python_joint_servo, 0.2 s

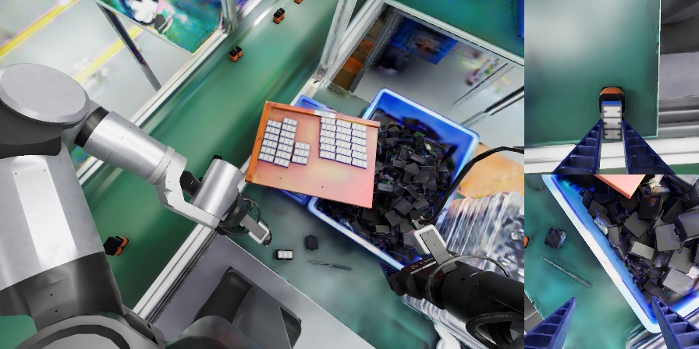R joints -73 -75 63 -126 -83 66 -76, 348 -137 192, 21 31 -93, 84 -55 0, 80. L joints 101 137 72 -135 -119 -47 -76, 213 237 56, -1 -14 -99, -100 7 0, 23. Camera 188 134 756, 25 17 -95, 57 -82 0
right.servo_j([-1.282, -1.307, 1.095, -2.195, -1.444, 1.152, -1.328])
right.gripper.move(0.080)
left.servo_j([1.766, 2.389, 1.263, -2.348, -2.071, -0.819, -1.323])
left.gripper.move(0.023)

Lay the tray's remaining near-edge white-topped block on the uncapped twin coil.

left.servo_j([1.767, 2.389, 1.263, -2.348, -2.074, -0.819, -1.329])
left.gripper.move(0.034)
